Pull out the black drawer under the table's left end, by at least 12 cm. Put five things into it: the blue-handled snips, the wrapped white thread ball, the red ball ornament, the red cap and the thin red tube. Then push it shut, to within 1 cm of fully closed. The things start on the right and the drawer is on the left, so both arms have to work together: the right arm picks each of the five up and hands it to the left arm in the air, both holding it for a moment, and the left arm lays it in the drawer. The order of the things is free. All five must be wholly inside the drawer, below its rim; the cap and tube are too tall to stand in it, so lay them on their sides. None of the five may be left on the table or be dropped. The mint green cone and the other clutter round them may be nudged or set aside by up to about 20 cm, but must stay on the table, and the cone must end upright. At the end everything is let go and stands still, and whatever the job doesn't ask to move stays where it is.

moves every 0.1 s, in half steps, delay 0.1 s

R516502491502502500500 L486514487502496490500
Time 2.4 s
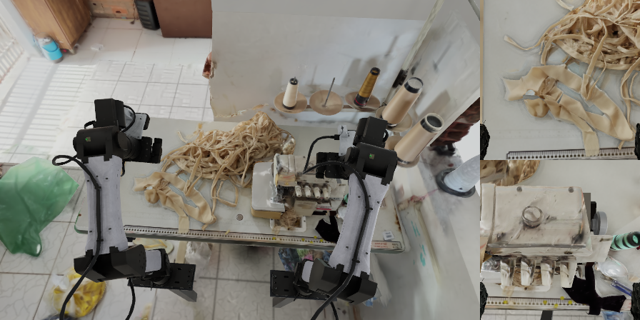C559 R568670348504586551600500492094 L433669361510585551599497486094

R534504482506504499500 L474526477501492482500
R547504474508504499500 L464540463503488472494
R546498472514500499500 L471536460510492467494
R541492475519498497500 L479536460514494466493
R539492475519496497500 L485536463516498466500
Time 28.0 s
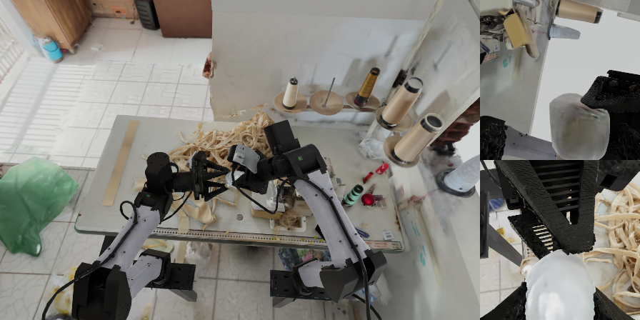C559 R499671338426565516524503597036 L493678343599502514500401516073

R495494513506502501500 L520450500538504493500
R499496508 L516462499531504496500
L516478503523506496500
L517484505519506495500
L522486504519508495500
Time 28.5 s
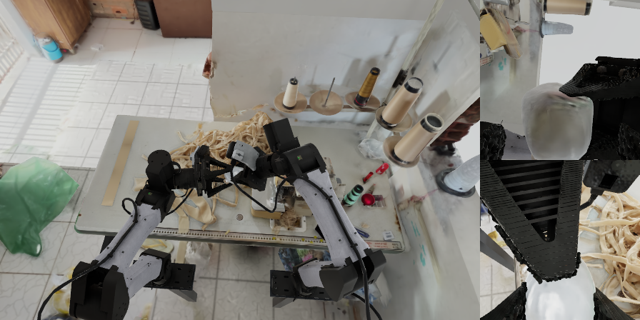C559 R498670341425563519525500597036 L496673342599499511498400507073

L520484504519506495500
L518480503519506495500
L518480503519506495500
L516482503519504495500
L509484504519502495500
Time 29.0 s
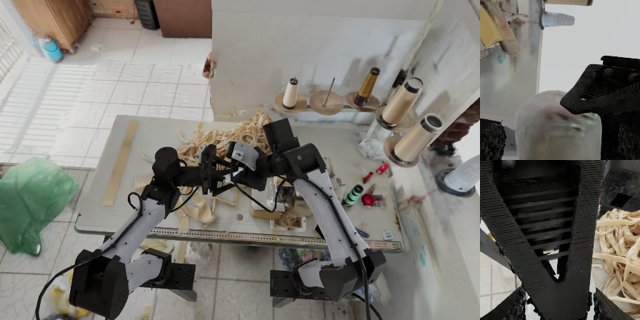C559 R498670341425563520525500597036 L500673342600499506499400507073

L505484505519500495500
L501482506519500495494
L501484504519500495494
L501484504519500495488
L501486504517500495488
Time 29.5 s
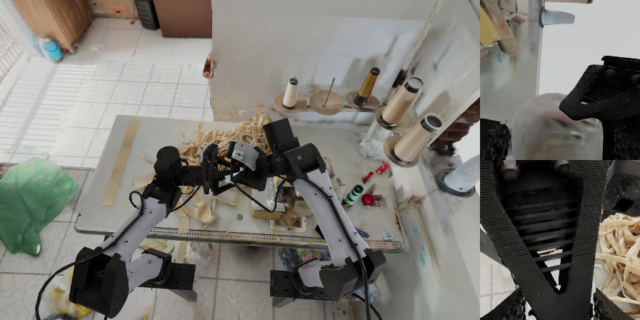C559 R498670341425563520525500597036 L500673342600499505499400506066

L501486504515500497488
L502490502513500496488
R501504496 L500490500511500498488
R501506496 L500488500509500498488
R501508494 L498488498509500498488
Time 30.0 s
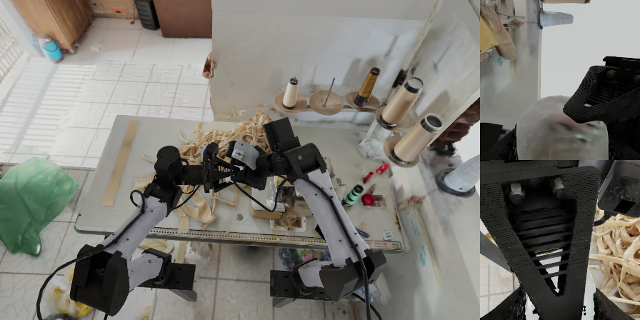C559 R498669341425563521525498597036 L501673343600498505498400502043

R501510492 L498486498507500497488
R501512492494498501500 L499486496507500497488
R501512492 L498488498507500497488
R501512492 L498488498507500497494
R501512492 L499488496507500497494
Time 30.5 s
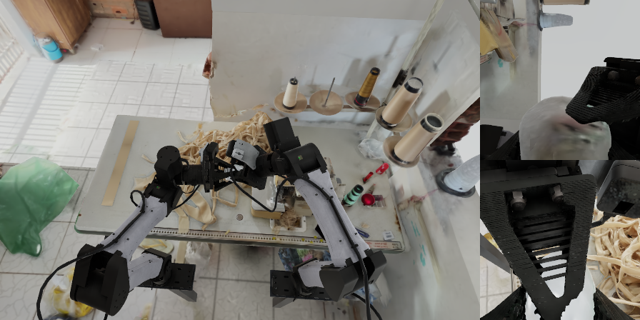C559 R498669341425563521525497597036 L501673343600498506498400501038

R501512492494498499500 L498490498504500499494
R501512492494498499500 L499490496504500499504
R501514492492498499500 L499492496
R501514492492498499500 L499492496
R501514492492498499500 L499492496
R501514492492498499500 L498492498
R501514492492498499500 L500492498
R501516492492500499500 L500494498
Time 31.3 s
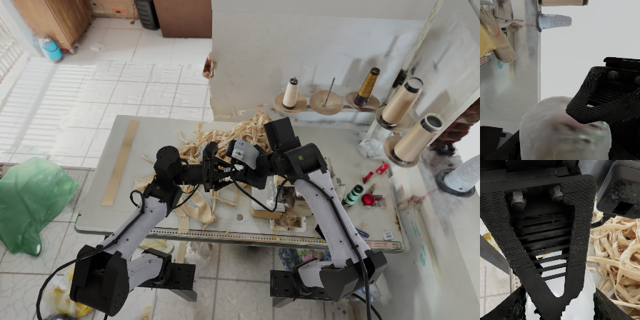C559 R498668341425562522525496597036 L500672343600498506497400500038

R501516492492500499500 L500496498
R501516492492500499500 L500496498
R501518492490500498500 L500496498
R501518492490500498500
R501518492490500498500
R503518492490500498524 L500498498502502498490
R503518492490500498524
R514508490490506498515 L484506499496494501490
R522492492494512499500 L467536504480488507490
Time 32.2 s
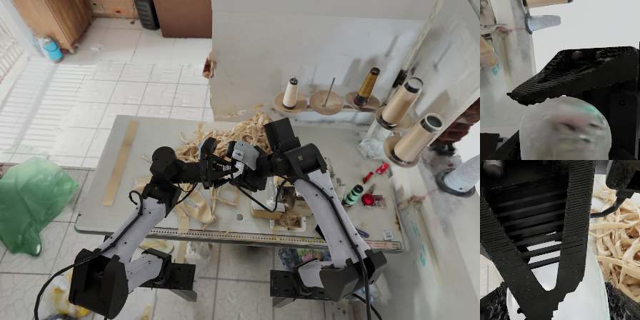C559 R498669341425563520525498597059 L500666342600493506493401488038

R540478493500520502500 L444560508473478513490
R556468494504526501500 L426582513468470519490
R574468495508530501500 L428618513464470530490
R581476492508530501500 L435646512459472537490
R558488494506520499500 L459642511452484530490
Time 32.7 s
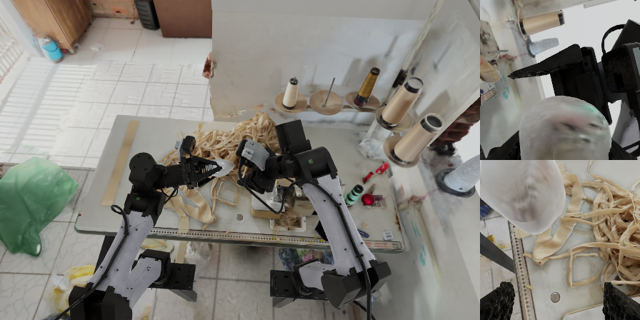C559 R506667340427563527536501593059 L488662342598494521500404473038

R556498496506518499500 L457638502454484530490
R559502499508516499500 L450628493461482534490
R575506500510520500500 L437628488467478537490
R578500498516520501500 L434630482468478539490
R570498495518516503500 L431636477466478541490
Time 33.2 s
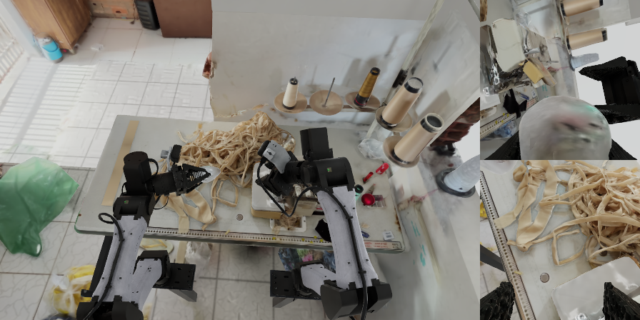C559 R519670341434564539551502586059 L478675344593511535521406475038

R568498496518516503500 L430634471464480540490
R565498500518516501500 L430628463464482540490
R565498500518516501500 L431624457465486538490
R563498501520516502500 L432620451463490536490
R565496502522518502500 L434614447461492534490
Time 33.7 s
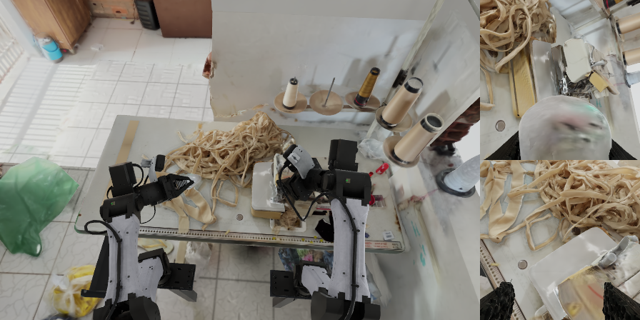C559 R534674342441562552566499575059 L463688345579532552550417475038

R562496503522518500500 L436608441462494532490
R564494506525516498500 L439600436462496530490
R565494510525516496500 L441592432463498526490
R567496512525516495500 L446586429463500522490
R567496510525516495500 L451582426462502517490
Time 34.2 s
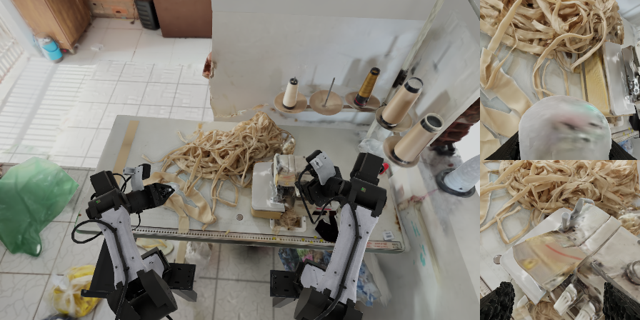C559 R550678342451559565580499560059 L443701343558555560577438482038

R567496510528516493500 L455578423463504514490
R568496508528516493500 L460574421464504510490
R565496510526516491500 L462570422466504506490
R568498508526514491500 L468566421467506502490
R568500508524514490500 L472564420469506500490
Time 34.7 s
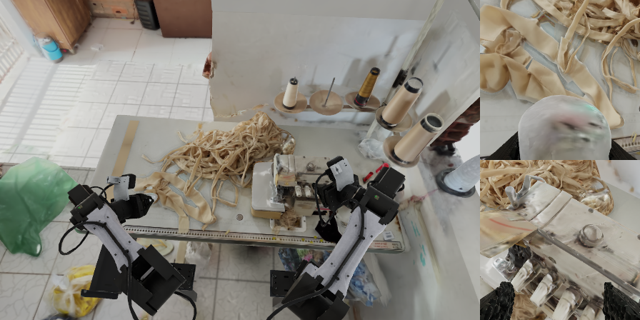C559 R563682342461555574588497548059 L426709339541568561590458486038

R568506506522514492500 L478562421472506497490
R568510506522514492500 L482560423474506495490
R570514507520512491500 L483560426475506493490
R570516505520512491500 L482560430479506494490
R570516505520512491500 L482560432481504494490
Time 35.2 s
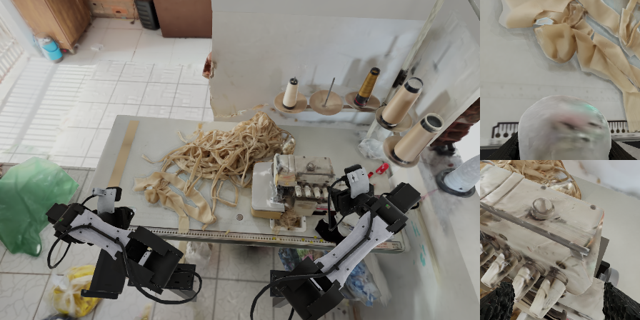C559 R576688341472550582594496534059 L410716331525577559597477489038

R569520502520512491500 L484562434485504493490
R567522500520510491500 L487564437487504492490
R567522500518510491500 L491568439488504490490
R565526500518510491500 L498572445490506488490
R563526499518510491500 L502578447492506488490
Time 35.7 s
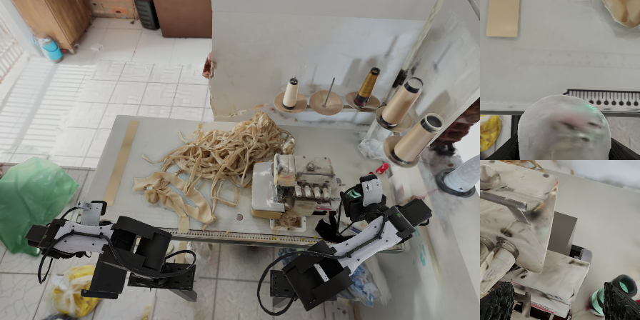C559 R588697340481546586597497523059 L393722322508581558599497490038

R564530497518508491500 L509590453495504485490
R564530497518508491500 L518600457497504483490
R562534497518508491500 L538614470498502475490
R557536498518508491500 L550622481499502471490
R555536498518508491500 L565622492498502467490
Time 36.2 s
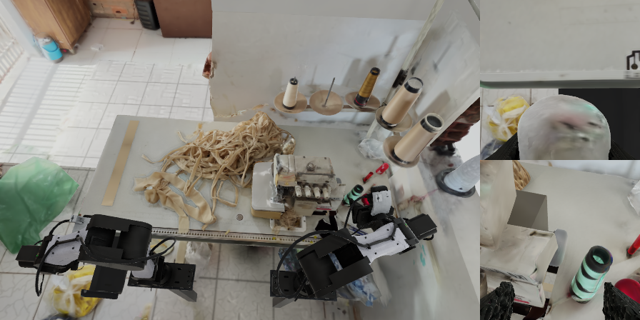C559 R598708338487543590599501514059 L381733315496582557598513488038

R558536496518508491500 L572620497499500463490
R558536496518508491500 L576592496499498463490
R558538496518508493500 L580566494499496461490
R556538496518508493500 L584546495497496459490
R556538496516508493500 L592544495498496455490
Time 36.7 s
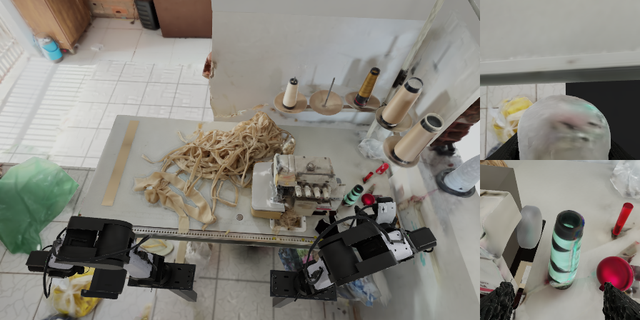C559 R607721336492538592600503507059 L377744315493582557597518486038

R554534496516508493500 L601544494498496453490
R554532496516508491500 L603546493497496451490
R545520498516508491500 L596560495498496453490
R537510499514506492500 L576564498499496461490
R529498499512504490500 L557566500497496471490
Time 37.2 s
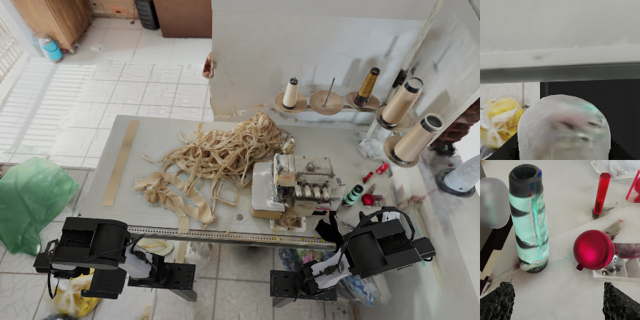C559 R614730335496534594600504502059 L383750315501582557599508486038

R525494498510502492500 L536556503499496482490
R519492497509502494500 L526538501499496486490
R517494497509502496500 L524526500498496487490
R519496497509502496500 L526520501499496486490
R519500497509502496500 L532522502499496484490
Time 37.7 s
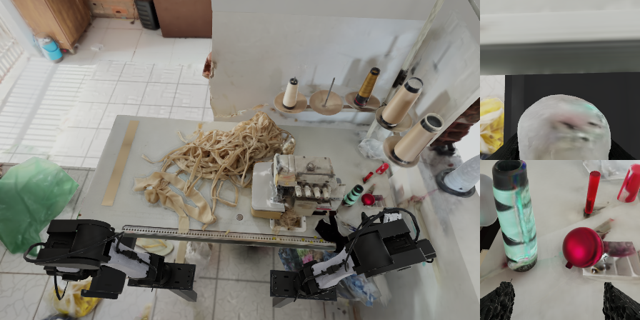C559 R616732335498532595600502501059 L385759315503582557599506487038

R519500497509502496500 L536524503499496482490
R521498496507502495500 L538524503497498481490
R521498496507502495500 L536522505497498481490
R521498496509502496500 L537520509497496481490
R523496498509502494500 L539518511500496480490
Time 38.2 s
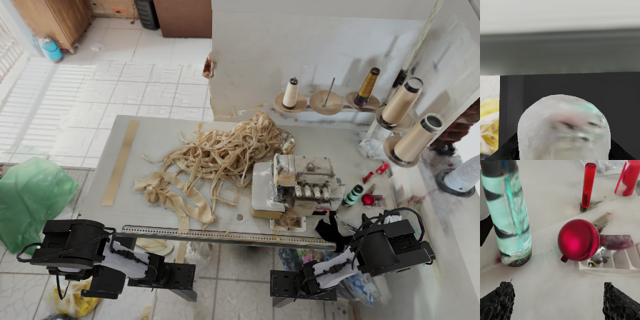C559 R617734334499532595600504500059 L384762316503582557599506486038

R525496496509502494500 L539516511500496480490
R525494496510502492500 L538514513498496479490
R523492498507502493500 L539510509498496479490
R520488500507502493500 L538508505498496479490
R518486499507500493500 L539508497498494479490
